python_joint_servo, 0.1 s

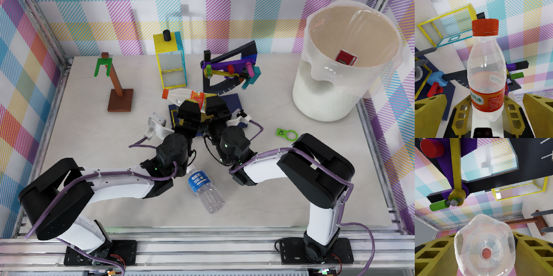R joints 48 106 44 68 25 103, 382 3 208, 92 37 9, -1 26 -96, 53. L joints -53 88 38 47 -45 -78, 342 54 217, 99 -13 -6, 3 -26 97, 90. Camera -166 -6 948, 50 1 -87, -1 -100 -1
right.servo_j([0.830, 1.852, 0.761, 1.191, 0.439, 1.790])
right.gripper.move(0.053)
left.servo_j([-0.921, 1.540, 0.655, 0.813, -0.778, -1.362])
left.gripper.move(0.090)

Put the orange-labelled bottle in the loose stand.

right.gripper.move(0.046)
left.servo_j([-0.877, 1.616, 0.715, 0.866, -0.767, -1.357])
left.gripper.move(0.091)
